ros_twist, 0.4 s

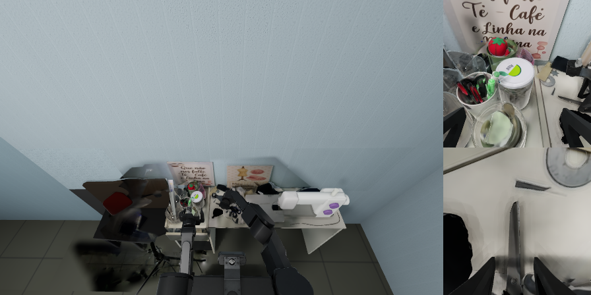R 541 50 13, 8 21 -97, 94 -34 0, 40. L 439 234 168, 93 1 -38, 2 -100 2, 99. Camera -42 7 1292, 67 4 -74, 2 -100 -3

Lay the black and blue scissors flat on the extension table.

right_twist: {linear: {x: 0.003, y: -0.002, z: 0.002}, angular: {x: 0.01, y: 0.00, z: 0.00}}
right_gripper: {position: 0.016}
left_twist: {linear: {x: 0.000, y: 0.000, z: 0.000}, angular: {x: 0.00, y: 0.00, z: 0.00}}
left_gripper: {position: 0.099}
